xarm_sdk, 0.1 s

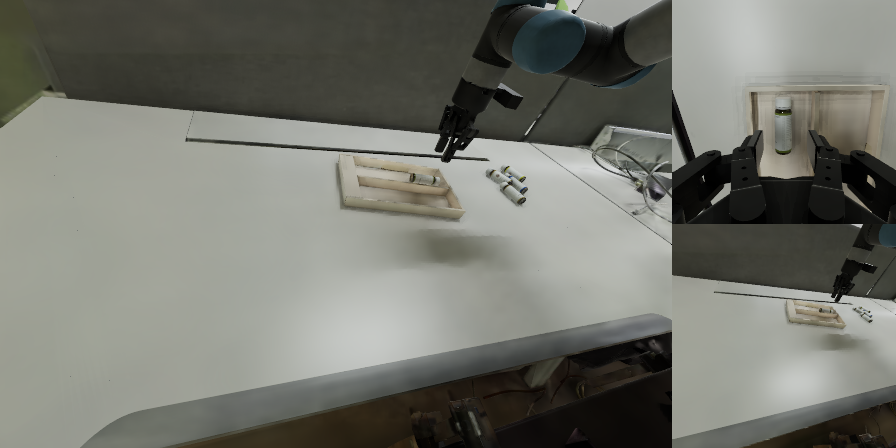R 673 -35 104, -1 0 -100, -98 19 1, 40. Camera 164 428 371, 67 -31 -67, -24 -95 20
arm.set_servo_cartesian([672.5, -35.1, 104.3, 179.7, 0.1, -101.1])
arm.set_gripper_position(401)

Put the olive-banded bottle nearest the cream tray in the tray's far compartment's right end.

arm.set_servo_cartesian([674.3, -35.5, 140.4, 180.1, 0.1, -101.1])
